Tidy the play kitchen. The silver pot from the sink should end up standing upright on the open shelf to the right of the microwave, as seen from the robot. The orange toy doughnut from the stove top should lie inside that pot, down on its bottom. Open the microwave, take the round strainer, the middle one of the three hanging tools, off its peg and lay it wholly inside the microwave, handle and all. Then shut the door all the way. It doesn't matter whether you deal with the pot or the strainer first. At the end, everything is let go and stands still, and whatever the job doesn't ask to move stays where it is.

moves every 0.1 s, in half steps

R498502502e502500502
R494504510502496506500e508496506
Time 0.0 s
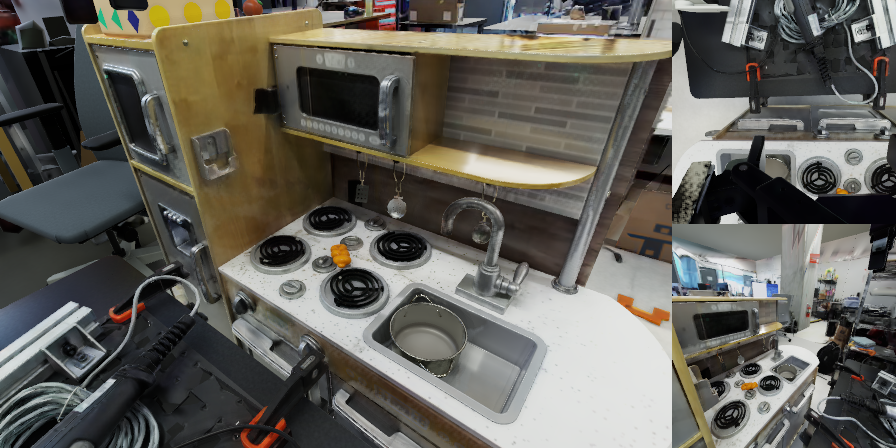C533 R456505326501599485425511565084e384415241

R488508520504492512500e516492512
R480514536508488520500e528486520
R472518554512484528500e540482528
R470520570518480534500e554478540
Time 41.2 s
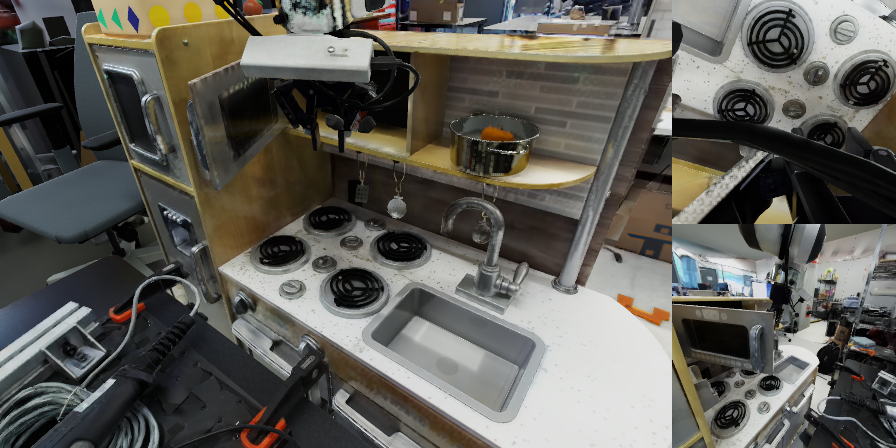C533 R493553385501596527401497517032e392442328

R568594534544444492500
R568602552554454492500
R560604570562472494500
R554606580566484496500
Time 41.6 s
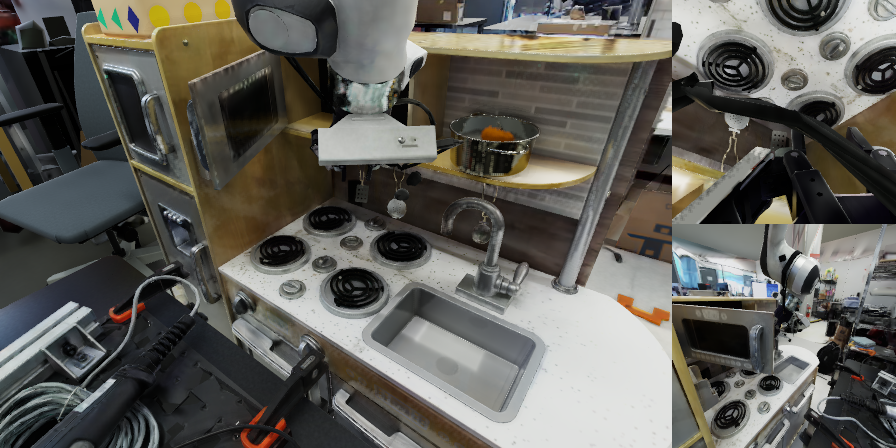C533 R503567392494585552400498493032e411446332

R548604584564498498500
R546602584560506498500
R548592578552516496500
R548582572548522496500
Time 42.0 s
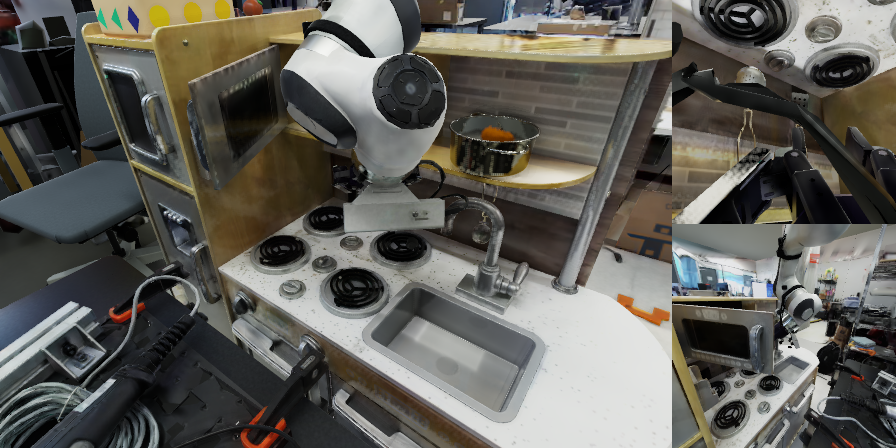C533 R510579405497564577400500497032e425457336

R546566566542528494500
R544556560540530494500
R544548554536534494500
R544544550534536494500
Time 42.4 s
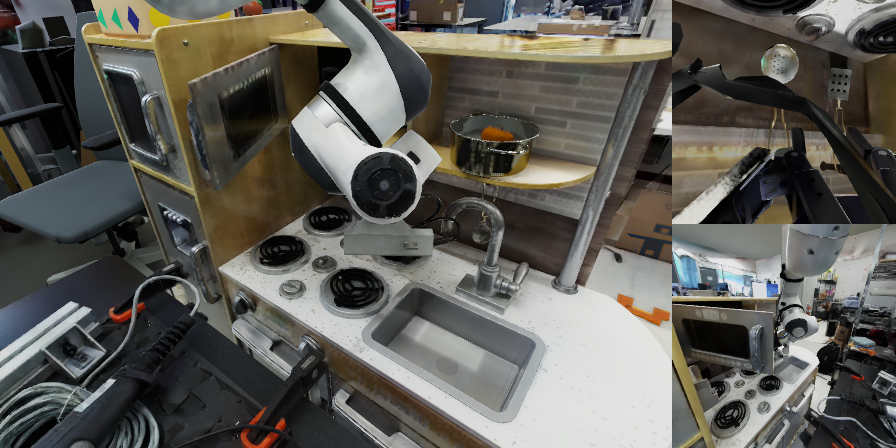C533 R516584415512545588401501512032e431468338

R544544546534536496500
R544544544534536496500e548562496
R532542526522526496500e542546494
R522534510512516498500
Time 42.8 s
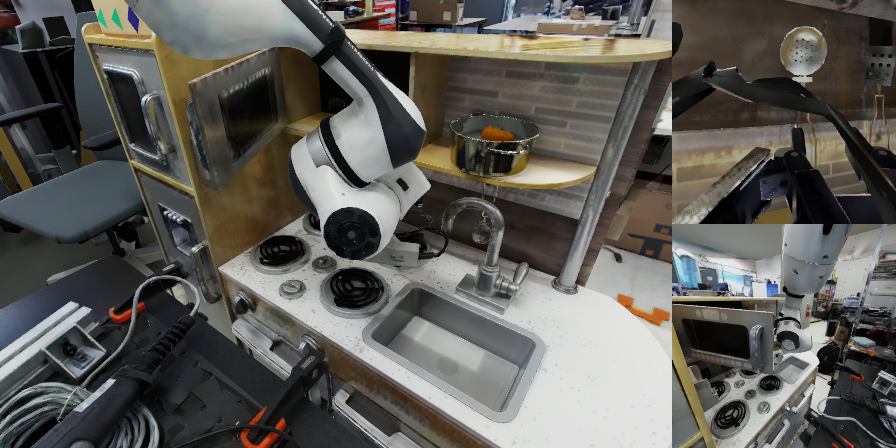C533 R521587423526530592404499527032e435475339

R516526494502510498500
R506520490498506498500
R496522490
R492526488496504500500
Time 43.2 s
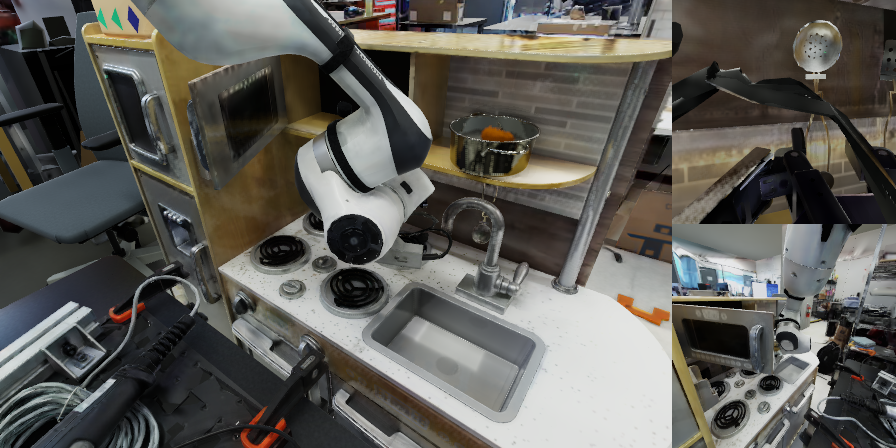C533 R524587423528528592404500529032e437476338

R492526486496504500500
R494522486
R498512490
R500504492
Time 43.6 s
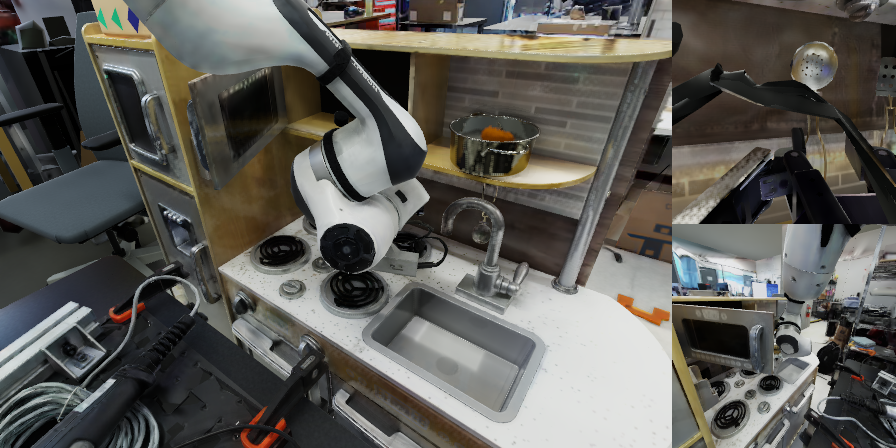C533 R523591422529529591405500530032e437478338

R500496496
R500494498
R500494498
R500494498
R500494498
R500494498
R500494498
R500494498
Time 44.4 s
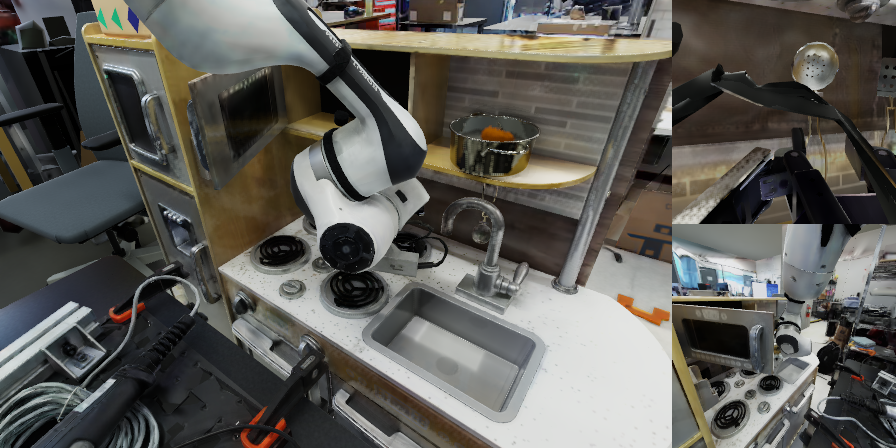C533 R523591422529529591405500530032e437478338

R500496498
hold
hold
hold
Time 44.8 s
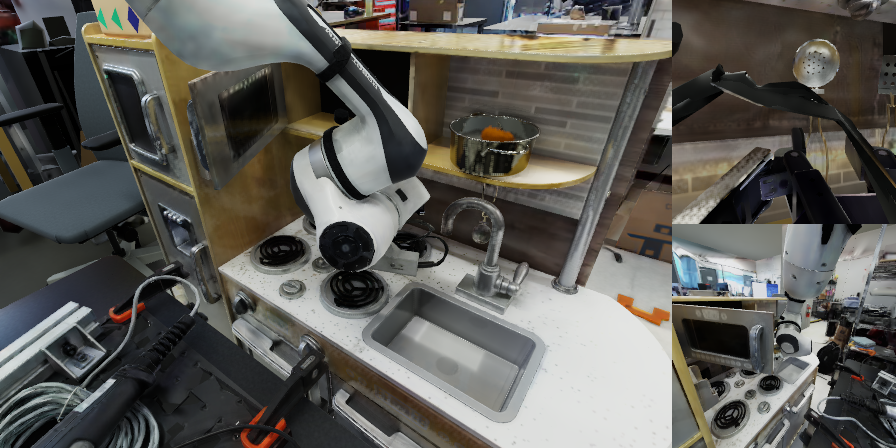C533 R523590422529529591405500531032e437477338

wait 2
R506508524
R512516548
R518520566
R522528580e538560492
R522536576e544566488
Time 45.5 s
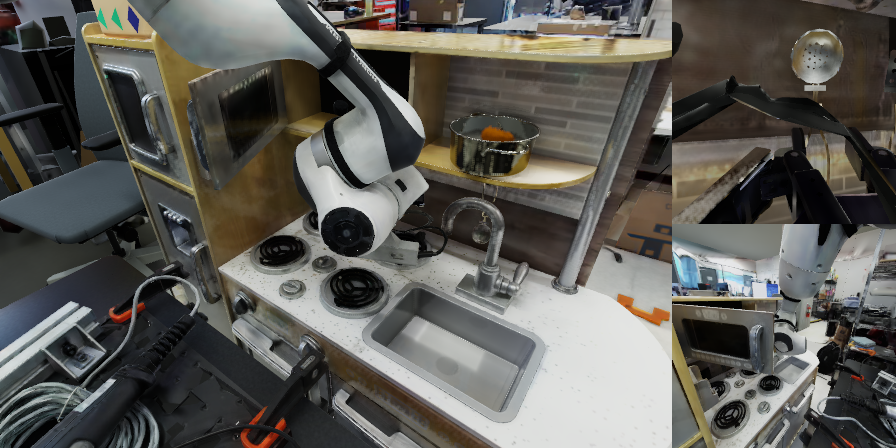C533 R524590428530530591405501531032e438479338

R526540568
R526534546
R520530530
R510528520
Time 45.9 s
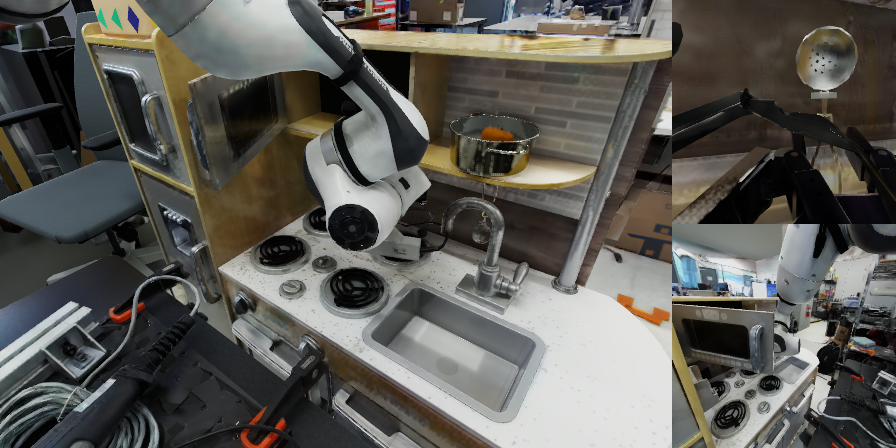C533 R527592434531529591405500532032e442484337

R502524516
R500522514498496502468
R500516514500496502468
R502508512502498502472
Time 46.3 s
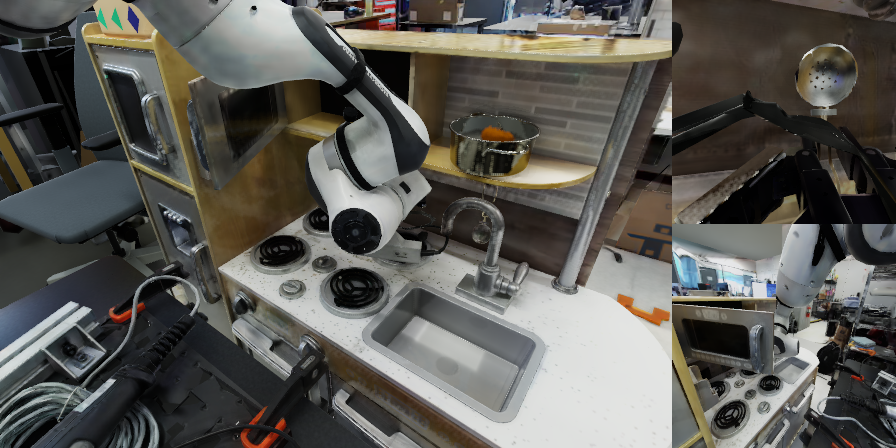C533 R527595434530530591405501531016e443487337

R502500510502498502481
R500498506502500502488
R498498502500500502488
R496498500500500502488
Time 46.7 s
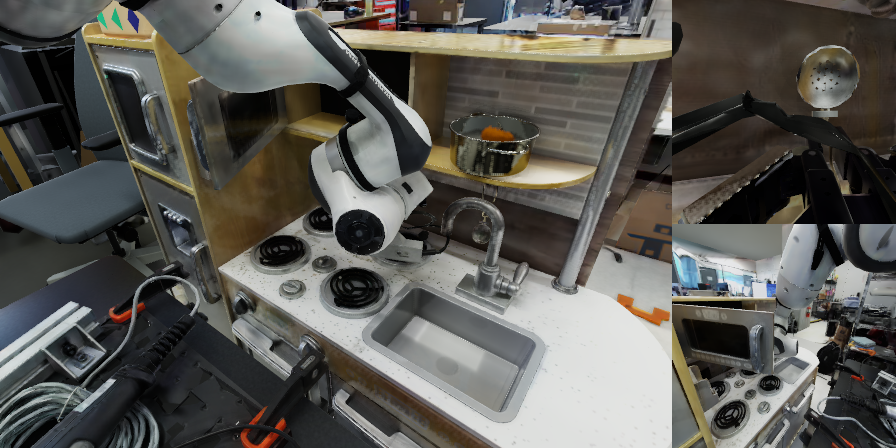C533 R528595436529529591405500530012e443488336

hold
hold
hold
hold
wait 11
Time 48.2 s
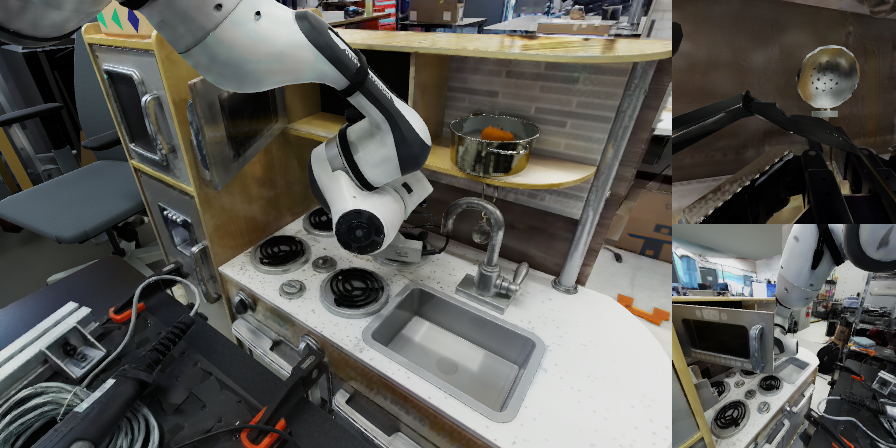C533 R527595436529529591405500531012e443488336

hold
hold
hold
hold
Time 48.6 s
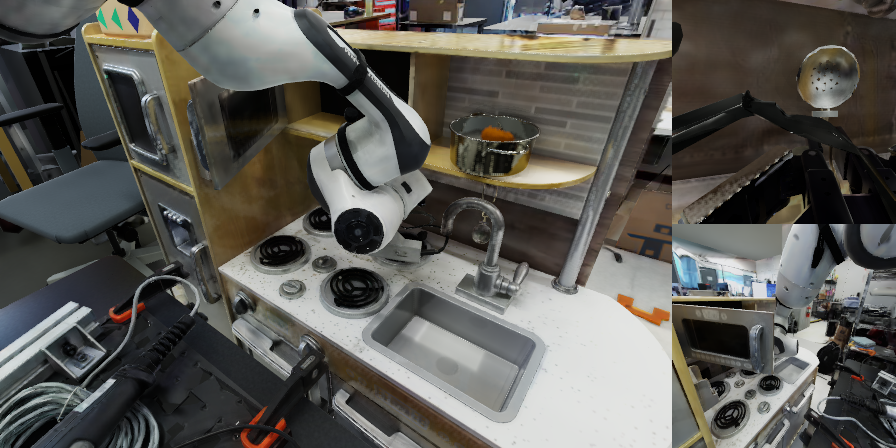C533 R527595435529530591405499531012e443487337

hold
R502488500
R502474500
R502462500
R504452500e508456492
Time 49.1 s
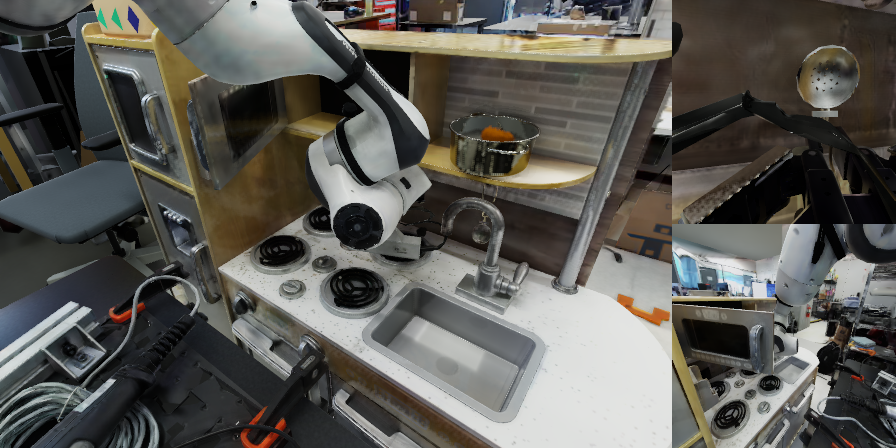C533 R526592436528530591405500530012e443485337

R508462498e510462490
R508474496
R508486496
R508494496
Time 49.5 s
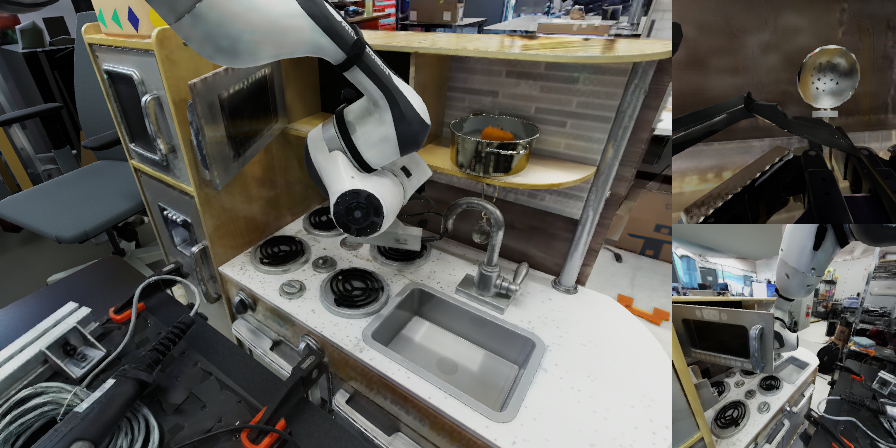C533 R526589436528530591404500529012e442482336

R498496480
R486496462
R474494446
R468488438
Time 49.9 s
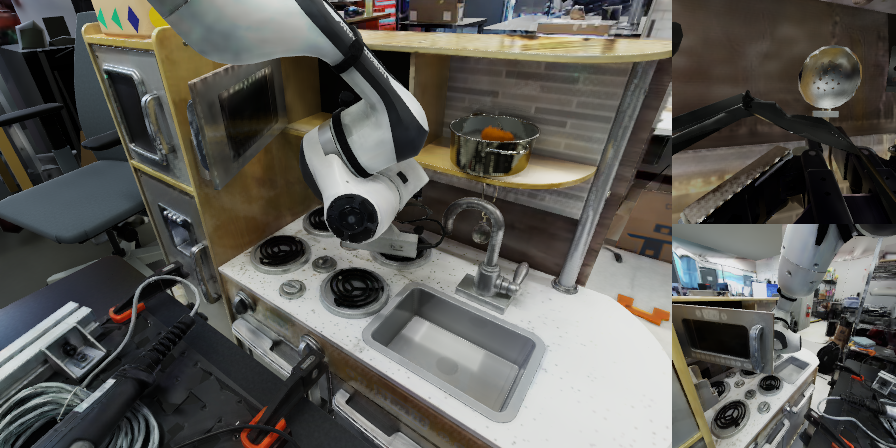C533 R524590431528532590405499530012e442478336

R454488428510504516490
R444488420514506534490
R442486418516508552490
R448482418520510564490
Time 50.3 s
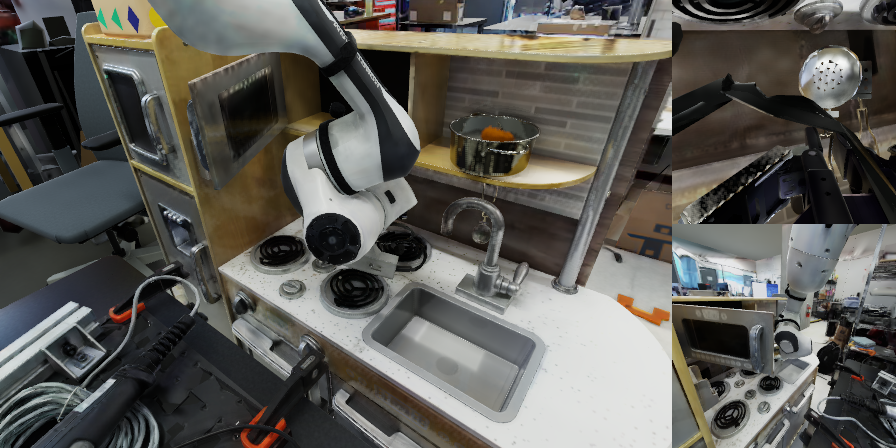C533 R514592421524534591407482532012e442471334

R458468430518516572490e550422444
R464460442516518576490e548422440
R468450454514520580490
R472448460510522580490
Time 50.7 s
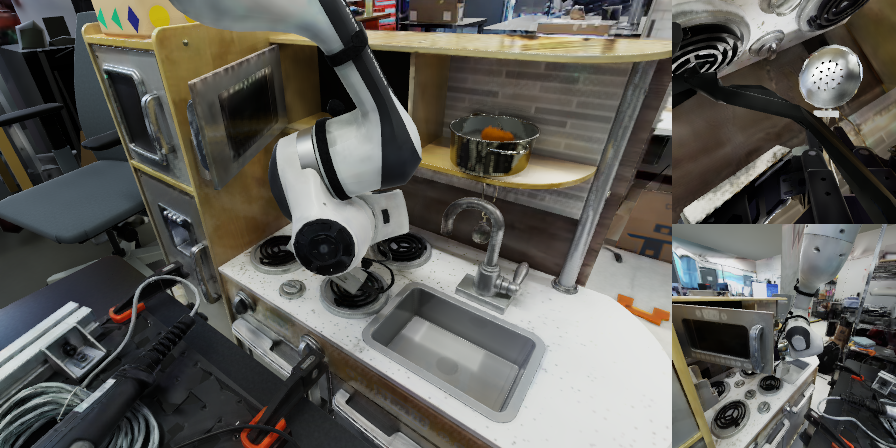C533 R506590413517537592423447535012e447461328

R474448462506524580490
R472450464504524580490
R478434470504528580490
R486418474504532580490
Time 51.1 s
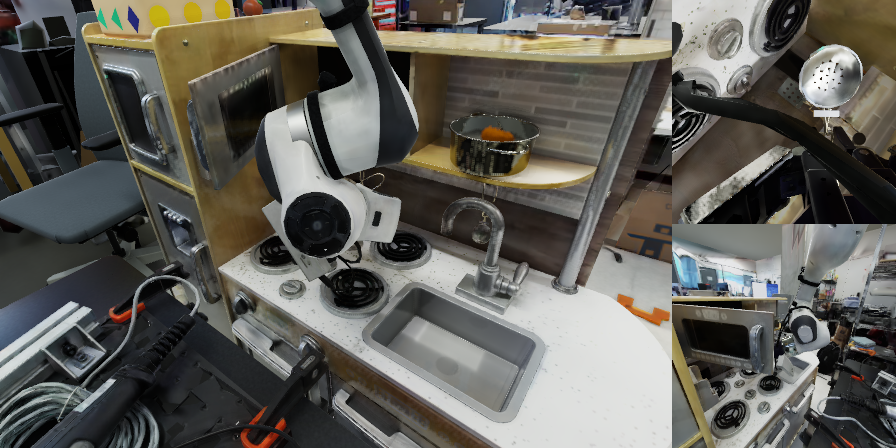C533 R499584409510541591454421541012e448451322

R498386484504538578490
R504362492504544576490
R508346500502546572490
R508340502502546572490
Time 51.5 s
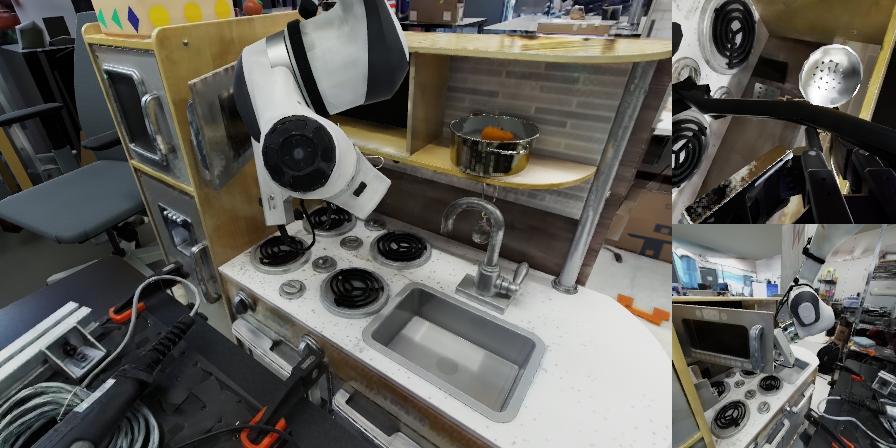C533 R496567410511545589494411545012e444439314

R520368526498544558490
R534398548496540548490
R536442542496530530490
R536476532500520518490
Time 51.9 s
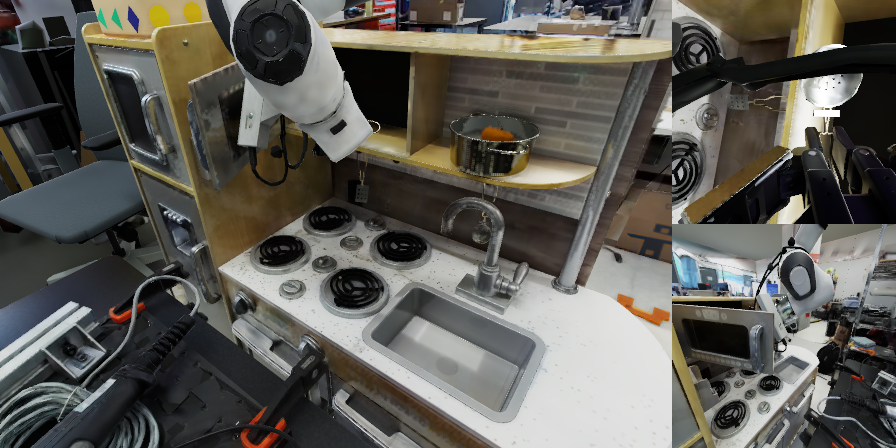C533 R496551414514550586519414547012e438430308

R536500520500512510490
R536508512502510508490
R538508512502510506490
R538506512502508504490
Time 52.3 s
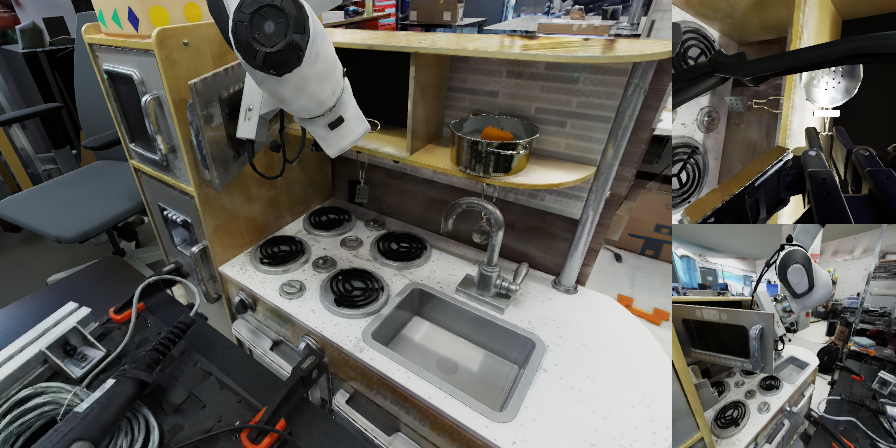C533 R496551414515550585523414547012e438430308

R536506512502508502490
R528504510
R518504506
R508500502
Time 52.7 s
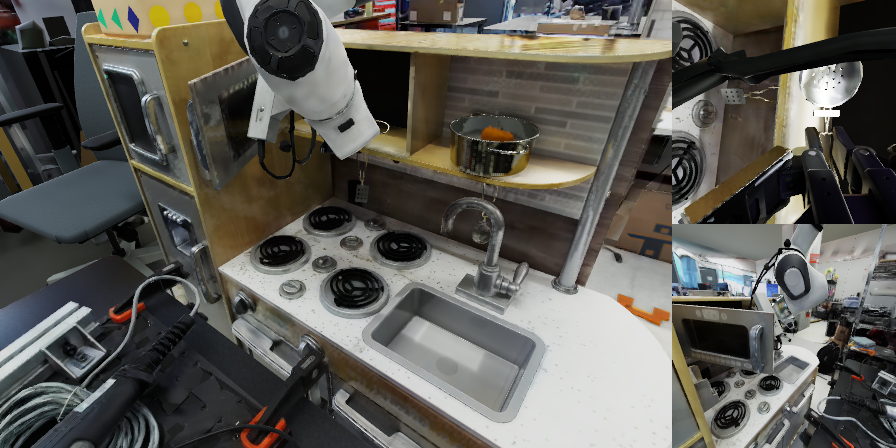C533 R500552416516550585524414546012e440432310

hold
R498496498
R496496498
R496496498
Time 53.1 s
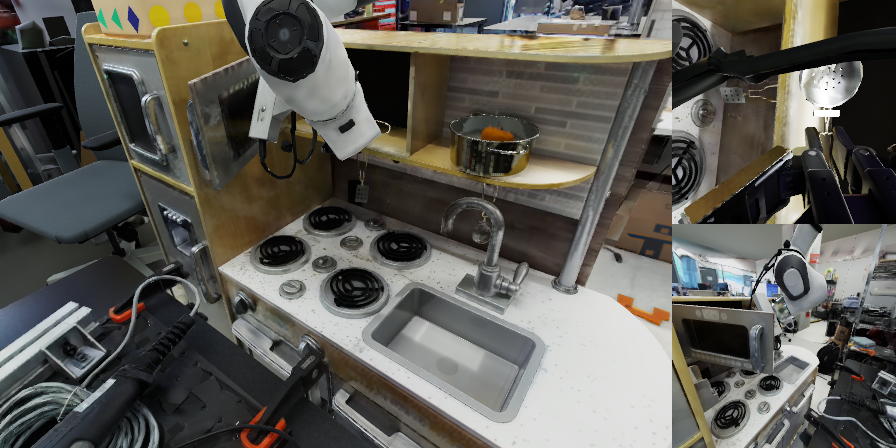C533 R501552416517550585525414545012e440433310

R496496498
R496496498
R496496498
R496496498
R496496498
R496496498
R506500528
R518504556496500500490
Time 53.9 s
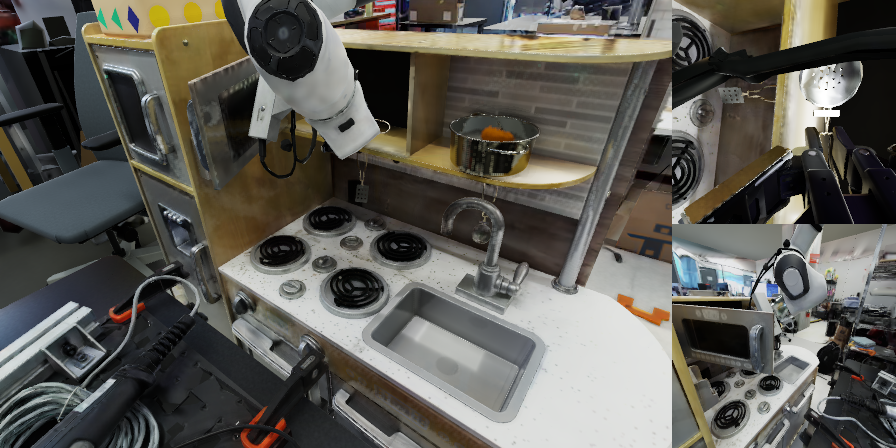C533 R501551417517550585524414545012e440433310

R528510584
R536520604494502502490
R540532614494502502490
R544540616494502504490
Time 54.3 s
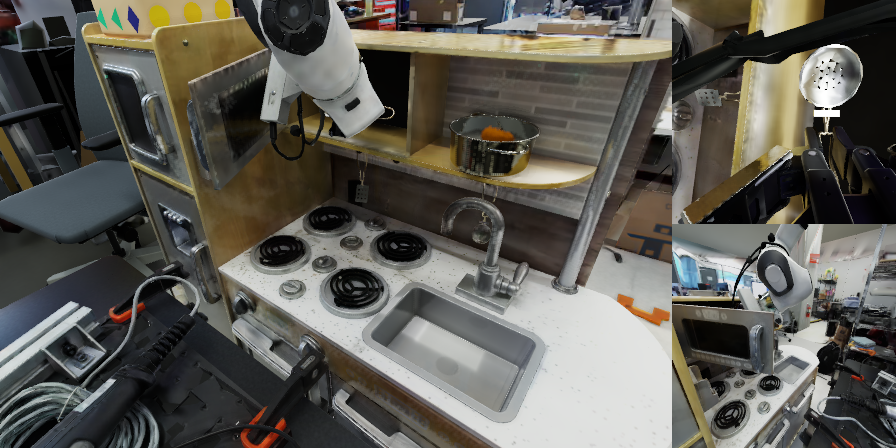C533 R504549427519551584523415546012e440437315

R542548602496502504490
R540552586
R534554566
R530554550
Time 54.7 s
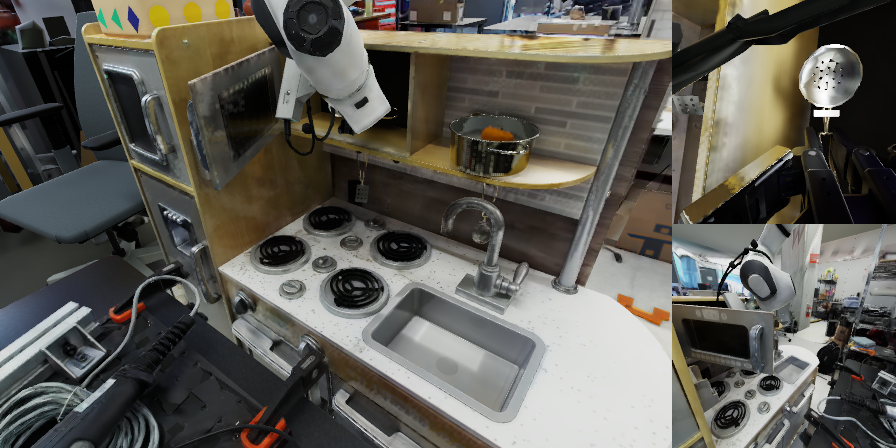C533 R508554439519552583524415547012e443447322

R524544536
R518532524
R512524516498502504514
R508518512498502504514
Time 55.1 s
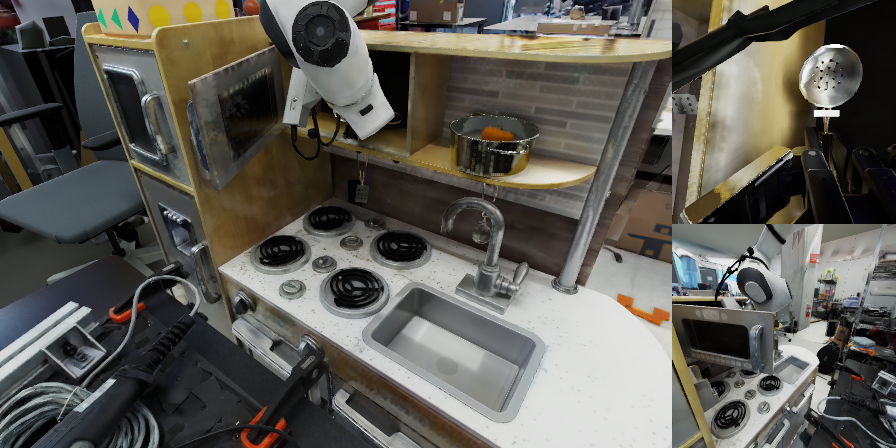C533 R510556442520552583524415547016e444452325

R506516510498502504514
R504516510498500504506
R502516508
R502514506
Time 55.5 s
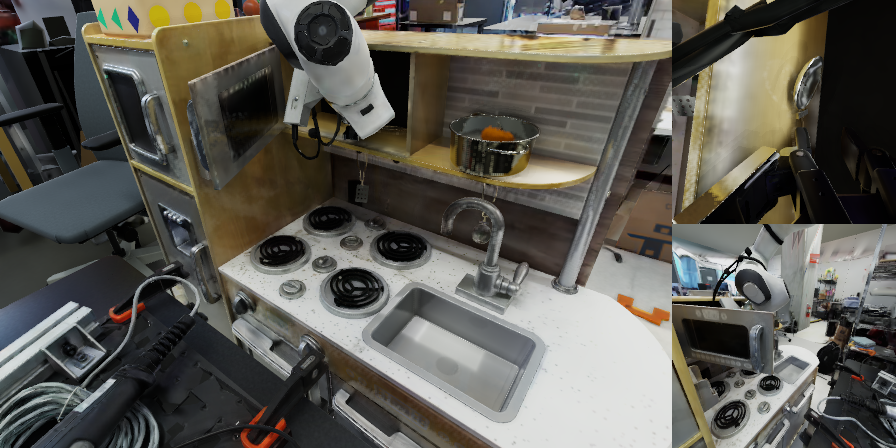C533 R510558443519553583525416548026e444453325

R502510502
R504504500
hold
R502496498
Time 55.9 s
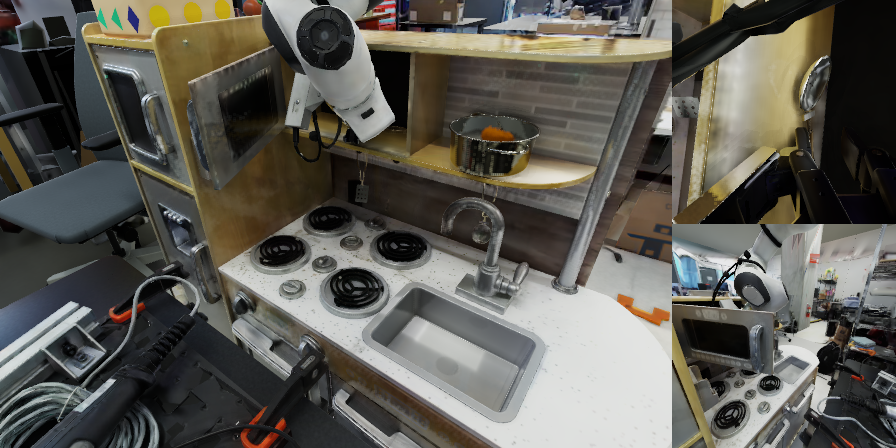C533 R510559444519553582525416548026e445455326

R502494496
R500496496
R498496496
R498496498
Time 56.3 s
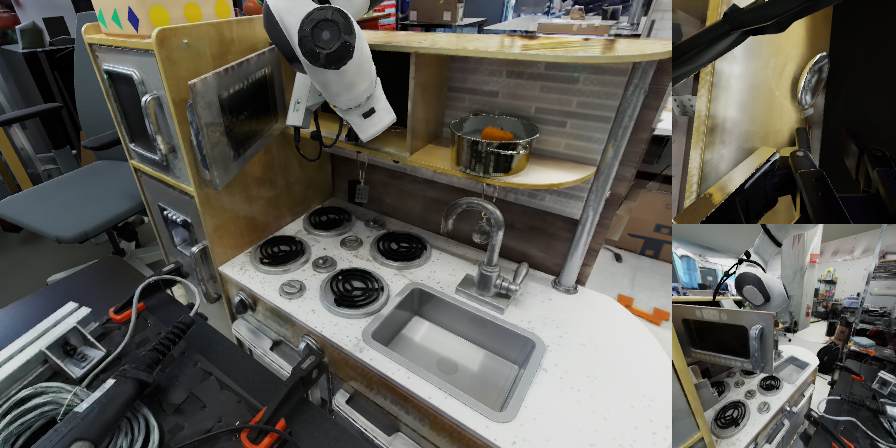C533 R511559443519553582526416548026e445455326

R496496498
R496496498
R498498498
R498498496
R498498496
R498498496
R498498496
R498498496
R498500496
R498500496
R498500496
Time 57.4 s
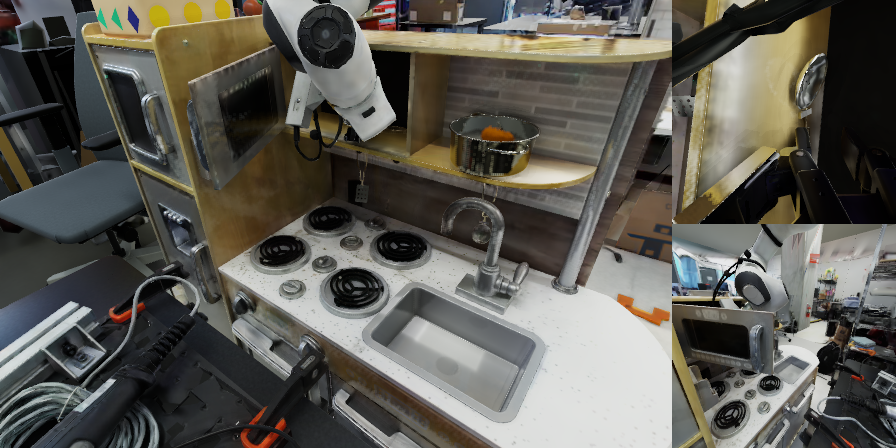C533 R511558443519553583526416548026e445454326

hold
hold
hold
hold
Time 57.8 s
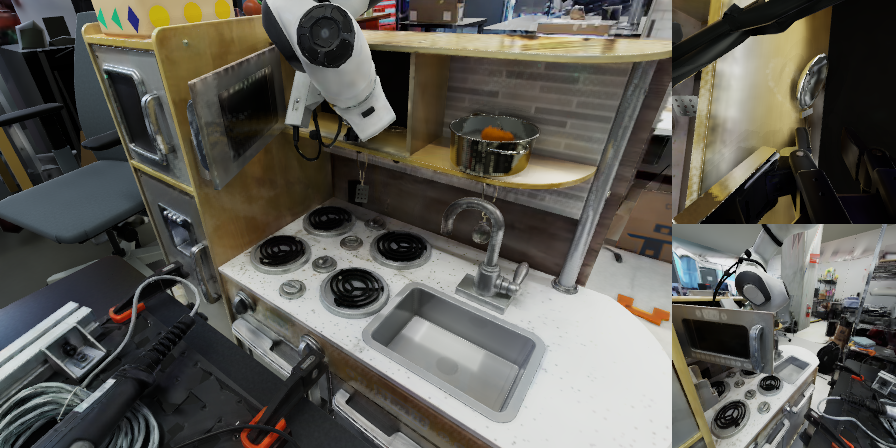C533 R510558443519553582526416548026e445453325

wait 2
R494486478
R488472456
R476458420500498498500
R466444394500498498500
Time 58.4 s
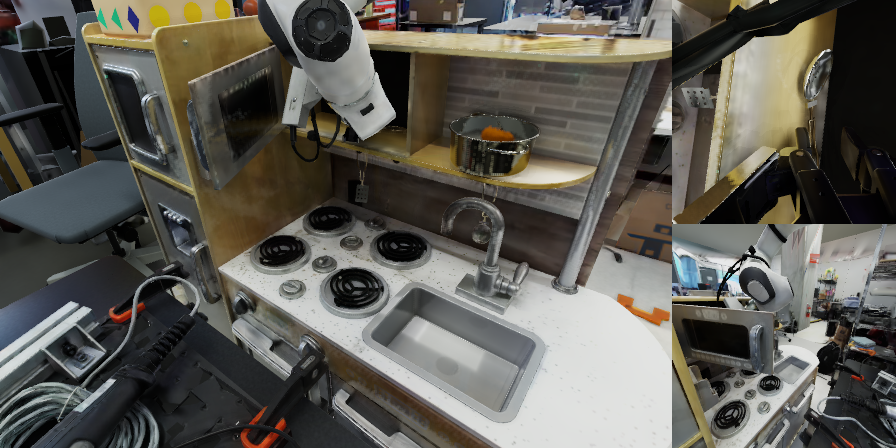C533 R509557437519555581524417550026e444448322

R454436370500494496500
R444432356498492496500
R440428364488484490494
R440424376480476482494
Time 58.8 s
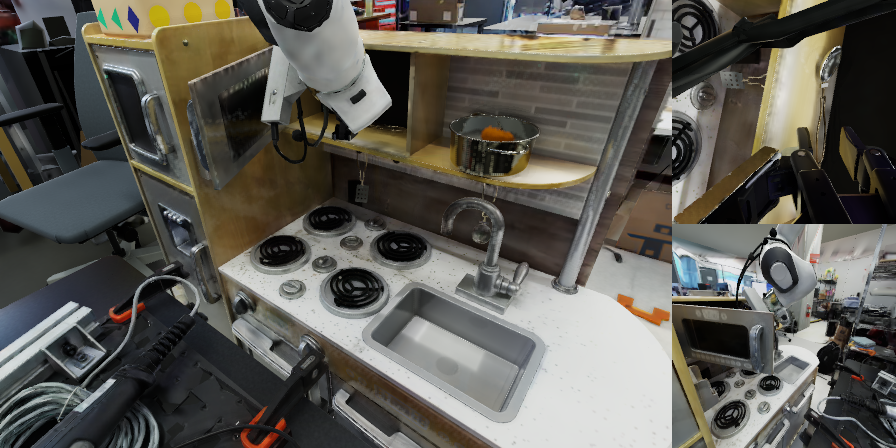C533 R504549418518559579518419556022e439434311

R446424408472466476490
R452430432466464474494
R460438450464464474489
R466444460462466474494
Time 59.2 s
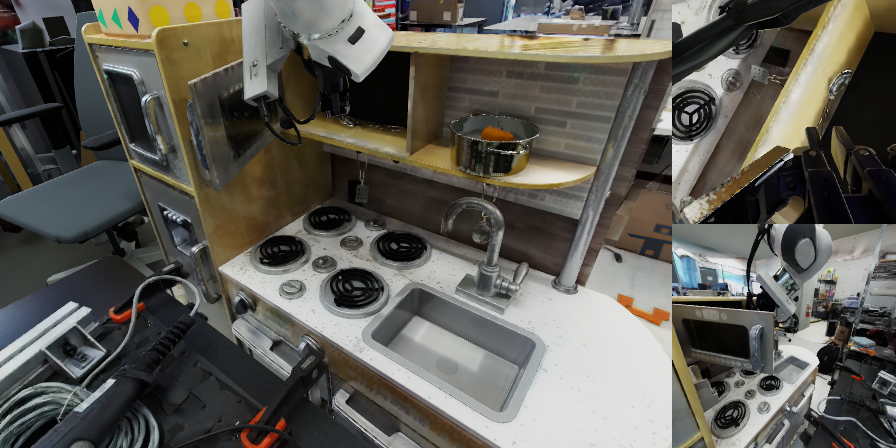C533 R497539407511570571493430571009e432423302

R464448464460470474491
R462450468462474476495
R466460478472484482495
R458458480474492488500
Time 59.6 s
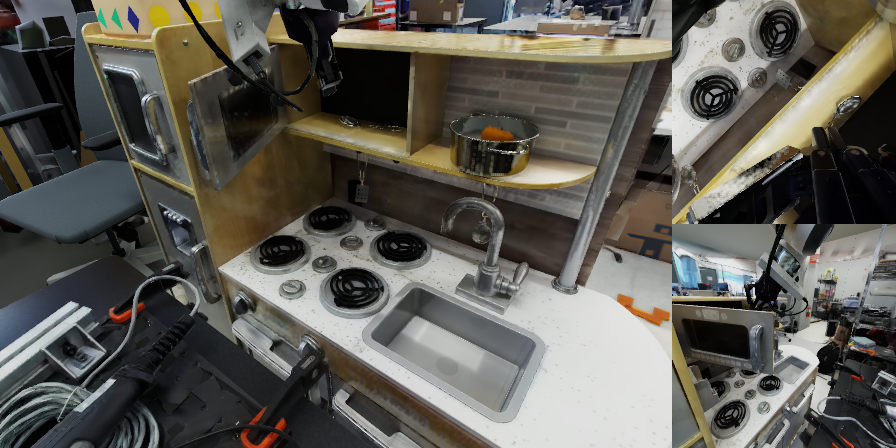C533 R492533403510581558472446580002e425418296

R462464482478498492500
R452460484476500492500
R450462488478500494490
R430458488474502496498
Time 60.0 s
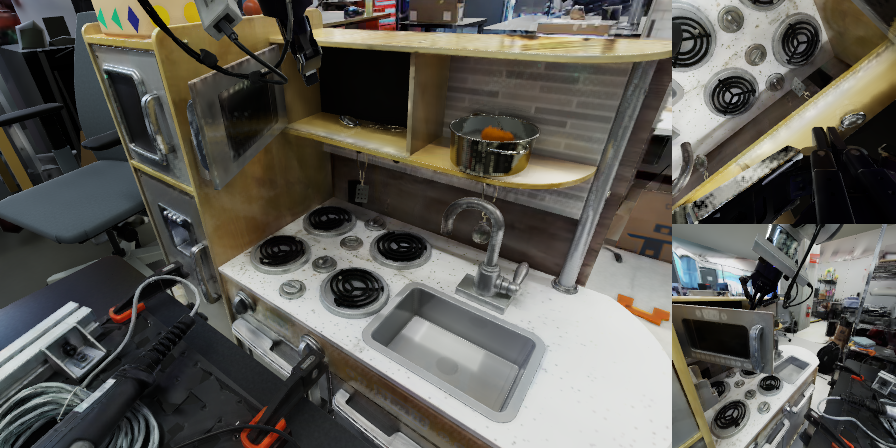C533 R485529400513587547466460585001e420415291

R434462486476504498499
R412452482468508496500
R388444476458508494500
R366434474450508492500
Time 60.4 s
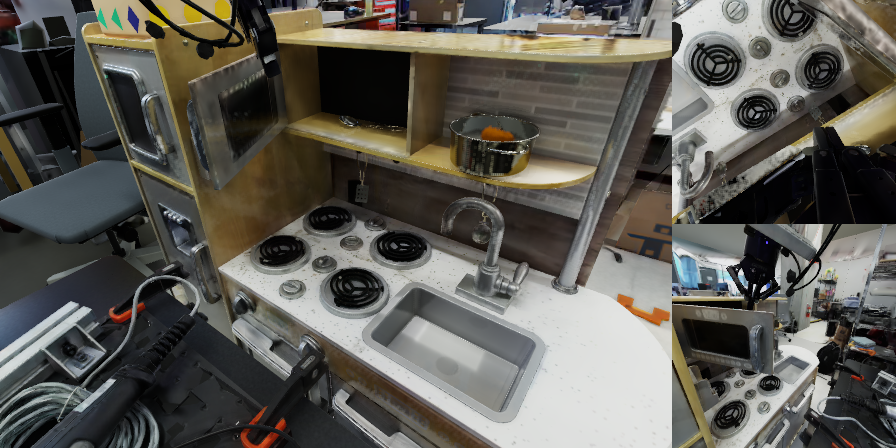C533 R473526398515593533464474590000e416412285

R360440482454508492500
R364448494458508490500
R396496510474508492500
R426540524486508494500
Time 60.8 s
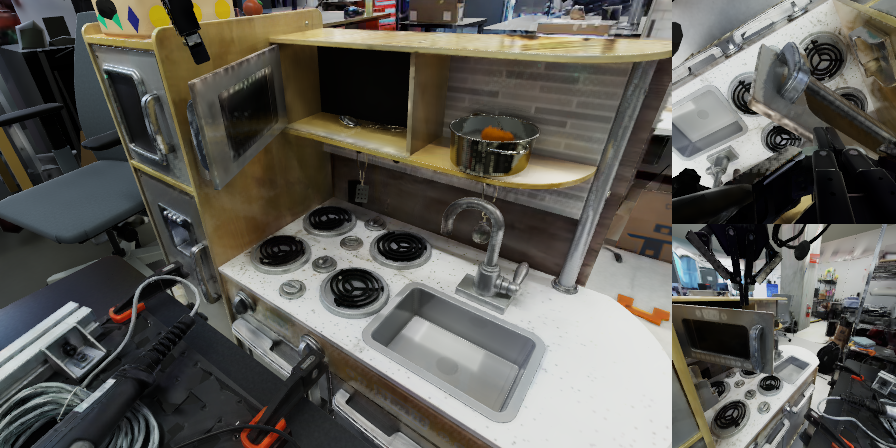C533 R448520393519598511463497593000e411411279

R492564522494506496500
R542574514498504496500
R596554510504494492500
R630530506508484488500
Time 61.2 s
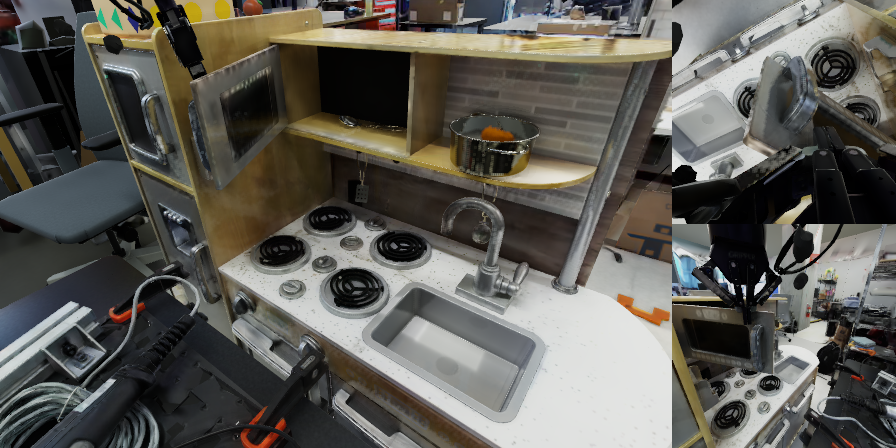C533 R448529392521598507462501593000e411412284

R650510509510474486500
R658498513512470484500
R658494527512468484500
R656496539512468484500
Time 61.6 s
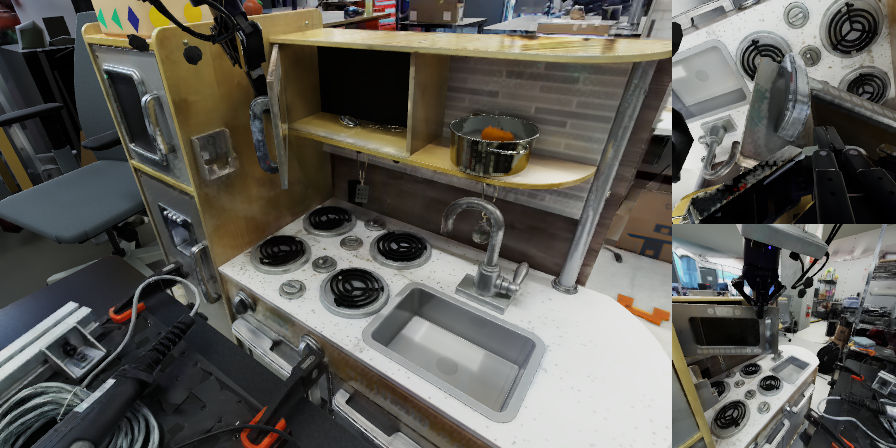C533 R472530390526595515448500585000e416412285

R654498555512466484500
R654498571514466484500
R648498589514468486500
R644500600514470486500
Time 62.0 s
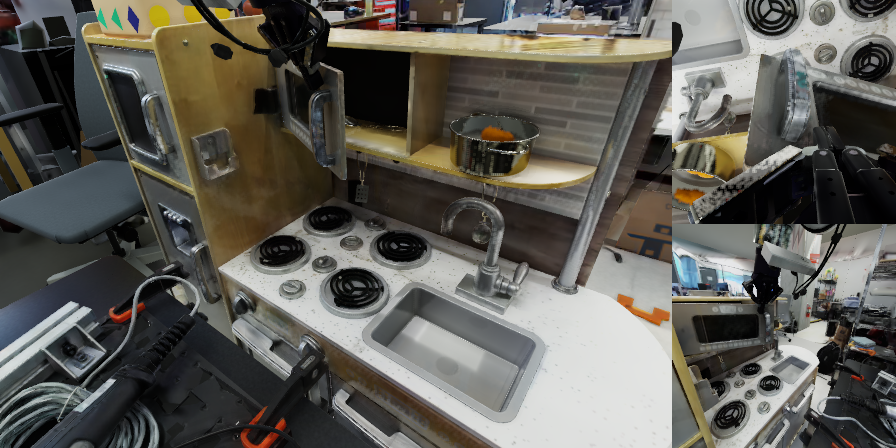C533 R488530393528593524435500576000e420414289

R626500602512476488500
R608502600512480490500
R586502594510484492500
R572502588508488494500
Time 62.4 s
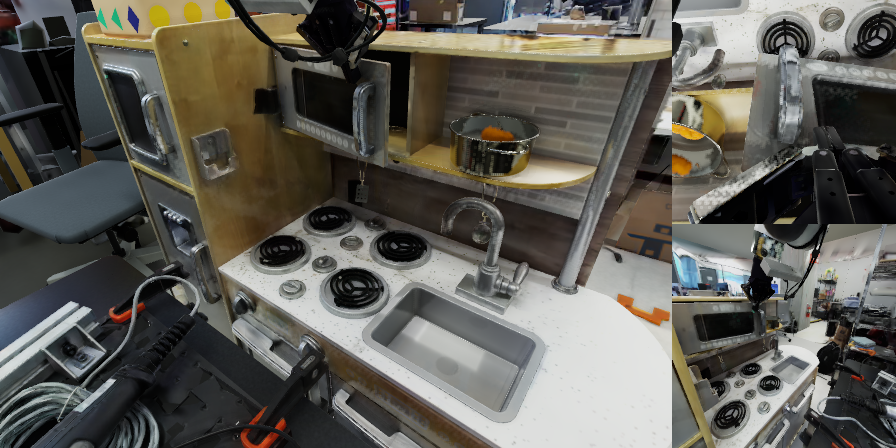C533 R503530402529590531426500568000e426419298

R564500584508490494500
R562500580508492494500
R550500566508494496500
R540500554508496498500
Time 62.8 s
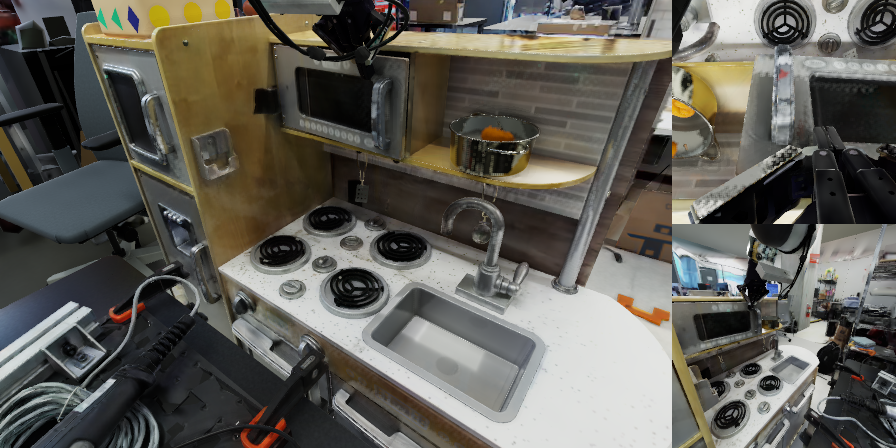C533 R509530408529590534423501564000e429422302

R530500544506498498500
R524498538506500498500e506520528
R520498536
R520498534
